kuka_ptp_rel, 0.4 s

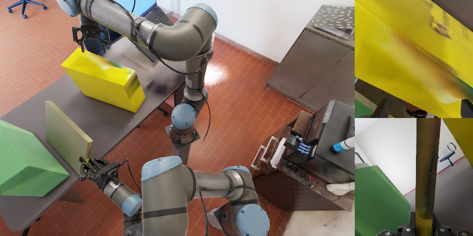R joints 68 -136 -109 65 46 35, -490 288 108, -37 93 0, 76 31 -57, 20. L joints 32 -95 -77 -109 120 47, -250 668 304, -31 -39 -87, 92 -35 -18, 88. Camera -232 -96 881, 23 41 -88, 87 -49 0

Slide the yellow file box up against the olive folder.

R: PTP_REL {A1 0.73, A2 -0.99, A3 6.33, A4 -5.69, A5 -1.21, A6 -17.30}
R: GRIP(0.0)
L: PTP_REL {A1 -10.30, A2 -1.57, A3 -3.29, A4 -3.44, A5 6.07, A6 -2.05}
